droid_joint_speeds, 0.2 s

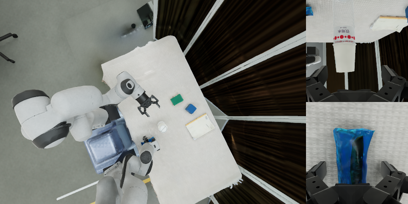R joints -9 7 25 -167 -33 173 1, 292 -114 21, 1 -1 -100, 5 -100 1, 85. L joints 0 -4 9 -153 -87 113 -76, 438 113 222, 29 -89 -35, 95 30 4, 85. Camera 443 136 1147, 2 4 -100, 92 -40 0

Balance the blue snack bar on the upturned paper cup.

[0.01, 0.01, -0.01, 0.00, 0.00, -0.01, 0.01, 0.00, -0.01, 0.01, -0.01, 0.00, 0.00, 0.02, 0.01, 0.00]
